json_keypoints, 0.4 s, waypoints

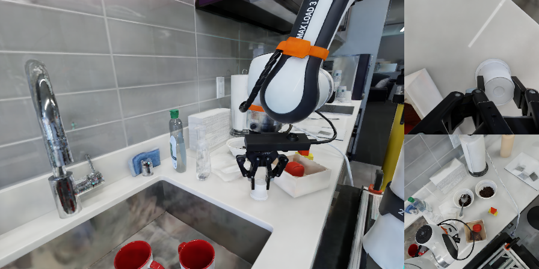R 307 -2 37, 0 0 -100, 78 62 0, 33. Camera 97 456 353, 65 -70 -31, -74 -67 -4
{"arm": {"points": [307.1, -1.8, 156.8, 286.1, -18.0, 36.9, 327.2, 14.9, 36.8]}}

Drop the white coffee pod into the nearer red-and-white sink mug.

{"arm": {"points": [309.2, 11.0, 181.1, 289.3, -3.9, 61.2, 327.4, 26.5, 61.1]}}
